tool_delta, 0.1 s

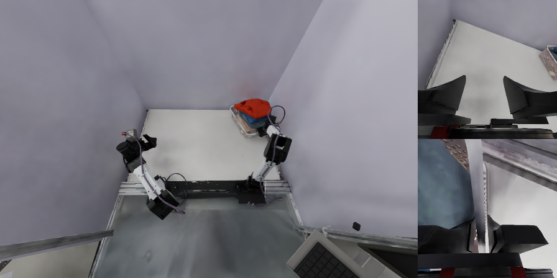R 448 888 612, 23 84 48, 34 40 -85, 23. L -372 728 429, 2 27 96, 94 -33 7, 88. Camera 957, 2 85 52, 100 -3 0

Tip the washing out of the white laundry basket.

R502499487500500496477
